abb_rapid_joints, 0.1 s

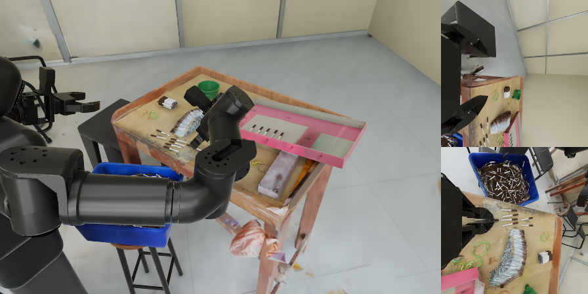R joints -80 -55 79 -91 -32 27 68, 512 -182 29, 0 57 -82, 100 0 0, 3. L joints 3 7 10 -156 15 77 -4, 473 226 99, 94 -16 -31, -16 -99 3, 94. Camera -141 -671 695, 66 39 -64, 51 -86 0
T_ROB_R: MoveAbsJ [-79.6,-55.4,78.9,-91.5,-32.0,27.5,68.3], vmax, fine, tool0;
T_ROB_R: g_MoveTo 3.2;
T_ROB_L: MoveAbsJ [2.6,7.2,9.8,-156.1,15.4,77.4,-4.5], vmax, fine, tool0;
T_ROB_L: g_MoveTo 94.4;

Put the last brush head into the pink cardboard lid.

T_ROB_R: MoveAbsJ [-81.7,-55.7,78.0,-92.5,-32.6,29.0,69.6], vmax, fine, tool0;
T_ROB_R: g_MoveTo 0.0;
